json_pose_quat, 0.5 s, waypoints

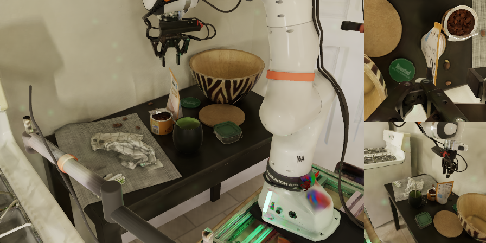R 599 -143 241, 0 0 -100, 47 88 0, 51. Camera -427 846 871, 60 -61 -53, -72 -70 0
{"arm": {"position": [0.599, -0.143, 0.241], "rotation": [0.001, 0.244, 0.970, 0.001], "gripper": 0.051}}

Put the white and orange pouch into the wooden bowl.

{"arm": {"position": [0.597, -0.156, 0.177], "rotation": [-0.002, 0.256, 0.967, 0.002], "gripper": 0.046}}
